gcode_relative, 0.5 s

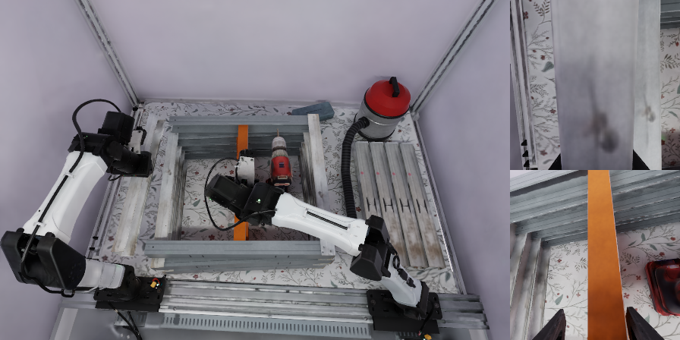R 283 88 195, 71 19 -67, 4 -97 -24, 57. L 312 370 194, 30 -4 -95, 0 -100 4, 33. Camera -99 15 955, 49 3 -87, 5 -100 -1

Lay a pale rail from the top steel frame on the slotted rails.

T1 G91 G1 X-37.3 Y-11.6 Z54.2 A9.0 B1.2 C0.6 S71.3
T2 G91 G1 X6.6 Y-13.3 Z65.9 A-17.1 B-2.6 C1.5 S9.3
